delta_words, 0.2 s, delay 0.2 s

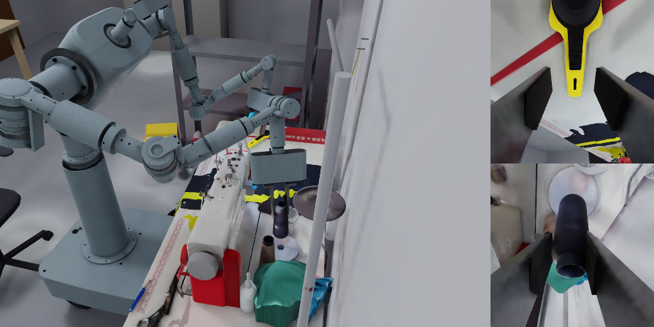R 102 771 808, 6 94 -34, 99 -2 13, 31. L 55 893 1451, -18 96 -21, 76 0 -65, 47. Camera 955, 0 60 80, 100 0 0

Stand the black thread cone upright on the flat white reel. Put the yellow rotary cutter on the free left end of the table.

R right 2 down 33 tipaway 0 close 31 L left 2 down 2 away 1 tipaway 0 close 1
